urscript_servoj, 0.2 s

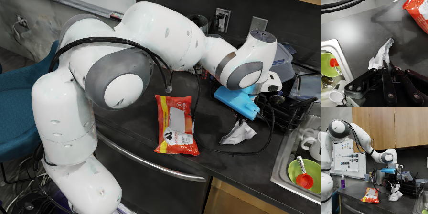R joints -13 5 -14 -123 0 129 -13, 488 -260 263, -1 -2 -100, 25 97 -3, 9. Camera -189 -351 1014, 58 35 -74, 52 -85 0
servoj([-0.2348, 0.0807, -0.2495, -2.1510, -0.0061, 2.2495, -0.2275])
rq_move(229)

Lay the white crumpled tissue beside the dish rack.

servoj([-0.2900, 0.1744, -0.2737, -2.0966, 0.0669, 2.2832, -0.3592])
rq_move(254)
